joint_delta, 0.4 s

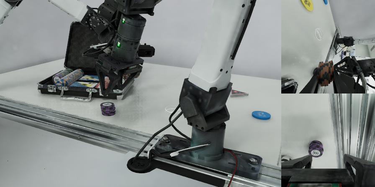R joints 71 76 48 -42 -4 -10, 81 -130 98, 4 34 -94, -99 15 1, 59. L joints -50 131 96 -17 56 -32, 233 -97 109, -42 -78 -46, -40 -29 87, 28. Camera -497 -514 318, 84 44 -32, 47 -88 1

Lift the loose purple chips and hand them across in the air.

R557574480595515527501 L506518663174377751496
